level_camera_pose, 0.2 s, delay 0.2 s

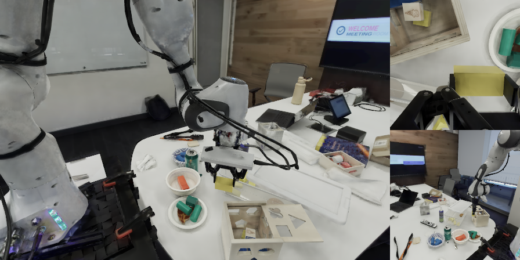R 99 450 489, 1 100 1, -96 1 29, 59. Camera 636, 0 46 89, 100 0 0
R525612372501600501404501529059

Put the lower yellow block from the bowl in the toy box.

R532609359500600500400500502019
